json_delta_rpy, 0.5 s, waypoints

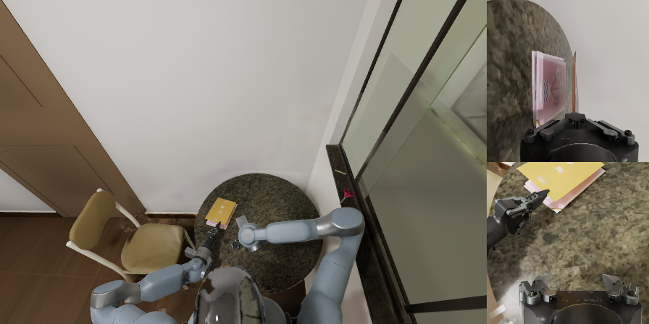R 401 -33 135, 29 11 -95, 34 -94 -1, 80. L 556 89 66, 90 -38 -22, 20 -8 98, 1. Camera -45 -32 1224, 68 -3 -74, -7 -100 -2

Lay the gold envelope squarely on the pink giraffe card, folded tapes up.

{"right": {"rotation": {"roll": 0.0, "pitch": -0.1, "yaw": 0.0}, "grip": 0.76}, "left": {"position": {"x": 1.5, "y": -1.3, "z": -24.3}, "rotation": {"roll": 2.5, "pitch": 5.7, "yaw": 0.5}, "grip": 0.12}}
